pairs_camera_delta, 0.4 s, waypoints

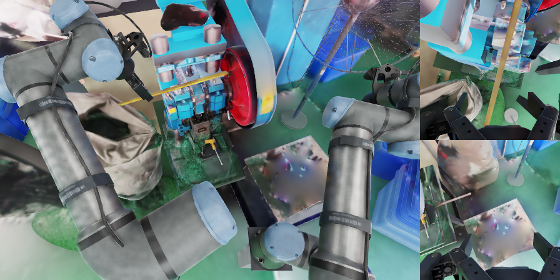R 476 -96 750, 1 6 100, 100 2 -1, 88. L -218 -163 730, 25 33 91, 57 71 -41, 88. Camera 1055, 1 -54 -84

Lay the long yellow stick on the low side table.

L: position x=+18 y=-12 z=+0 rotation rx=-1.3 ry=+9.0 rz=+12.2
